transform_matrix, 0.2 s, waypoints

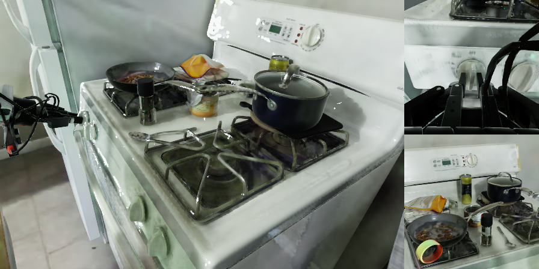R 357 411 -55, 92 -5 -38, -4 -100 3, 21. Camera 227 -363 342, 54 66 -53, 79 -61 5
matrix: 0.378 -0.036 0.925 0.357 0.014 -0.999 -0.045 0.411 0.926 0.030 -0.377 -0.055; gripper: 0.021

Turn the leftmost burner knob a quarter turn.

matrix: 0.351 0.138 0.926 0.358 0.467 -0.883 -0.046 0.410 0.812 0.449 -0.374 -0.055; gripper: 0.000
